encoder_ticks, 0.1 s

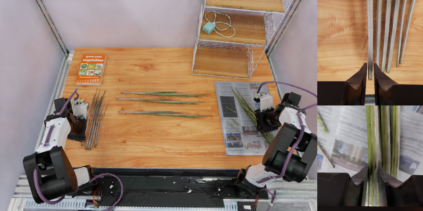R joints -30 86 49 -37 -19 -46, 258 -424 38, 40 14 -91, 33 -94 0, 14. L joints 19 71 38 -43 5 21, 198 367 39, 28 -1 -96, -5 -100 -1, 6. Camera -168 8 960, 50 2 -86, 2 -100 -2
1705,3021,2602,1625,1827,1520,14,2263,2854,2484,1563,2110,2290,6

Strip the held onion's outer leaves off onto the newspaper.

1701,3026,2597,1629,1809,1502,11,2261,2876,2465,1582,2107,2283,4
